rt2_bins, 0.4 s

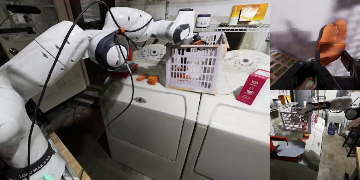R 854 -139 108, 28 2 -96, -79 -56 -25, 44. Camera 44 -455 449, 62 58 -52, 67 -75 -4

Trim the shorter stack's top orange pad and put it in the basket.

0 128 128 128 127 129 129 76
